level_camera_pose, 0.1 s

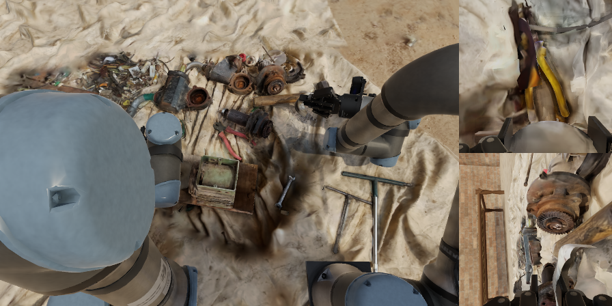R 234 756 493, -90 26 35, 24 97 -10, 21. L -199 816 267, -18 98 1, 15 2 99, 76. Camera 853, -1 93 38, 100 1 0
R559689373410526535524597490021 L450704317482598501515502599076

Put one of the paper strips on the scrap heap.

R559688374410525535523597491021 L453705316482598501514502599068
